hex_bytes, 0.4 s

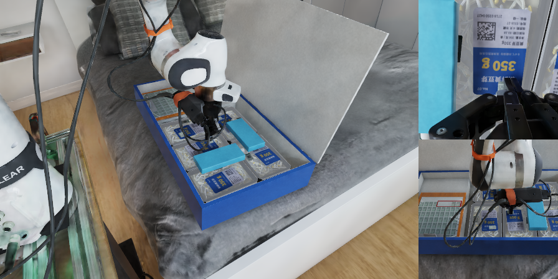R -65 587 691, -13 99 0, -51 -7 86, 3. Camera 682, -7 65 76, 99 11 0

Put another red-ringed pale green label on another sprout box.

71EA7E70F7F67FB3E597B
